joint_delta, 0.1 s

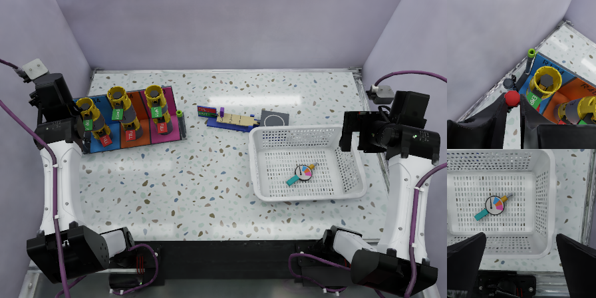R joints -17 63 77 -65 -10 -13, 248 -351 266, 64 1 -77, 1 -100 -1, 84. L joints 15 70 71 -28 -25 -13, 338 462 304, 68 61 -41, 68 -73 3, 16. Camera -165 19 967, 49 -1 -87, -1 -100 0

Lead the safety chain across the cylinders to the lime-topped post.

R500500500500500500501 L493440425502580547484
